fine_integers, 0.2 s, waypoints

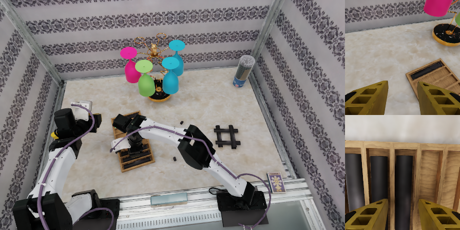R 251 159 32, -2 26 -96, 96 27 5, 36. L 356 311 186, 84 -14 -52, -17 -99 0, 35. Camera -127 -14 933, 53 -2 -85, -5 -100 0
25093,15894,3247,-17690,-23578,-2962,3610,35553,31137,18604,26579,-2274,14981,3458

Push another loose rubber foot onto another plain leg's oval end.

25085,14953,5811,-17821,-23757,-2949,3718,33663,27780,17822,25580,-4320,13494,3484
